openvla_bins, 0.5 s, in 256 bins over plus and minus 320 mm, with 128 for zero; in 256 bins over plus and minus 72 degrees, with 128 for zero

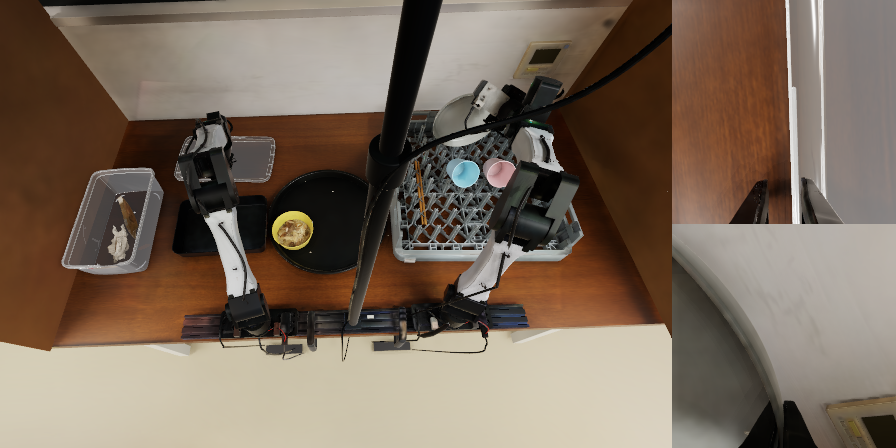R 417 -343 911, -16 -64 75, 46 -72 -52, 4. L -384 -146 1105, -33 43 84, 6 -88 47, 17. Camera 916, -2 -47 -88

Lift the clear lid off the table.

129 139 155 124 128 128 0 128 127 128 129 128 128 0
